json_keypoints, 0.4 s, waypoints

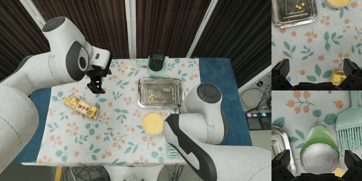R 447 -143 129, 2 0 -100, -100 5 -2, 85. L 515 210 248, -1 -28 -96, -100 5 0, 85. Camera 221 25 911, 39 7 -92, 17 -98 -1
{"right": {"points": [444.9, -143.6, 248.8, 499.5, -145.4, 129.8, 394.8, -140.6, 127.8]}, "left": {"points": [517.2, 243.1, 362.7, 463.0, 212.1, 247.6, 567.8, 207.1, 247.4]}}

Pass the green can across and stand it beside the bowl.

{"right": {"points": [442.3, -151.5, 318.1, 495.1, -153.7, 198.3, 390.2, -148.9, 198.0]}, "left": {"points": [517.2, 243.3, 362.7, 463.0, 212.3, 247.6, 567.9, 207.3, 247.4]}}
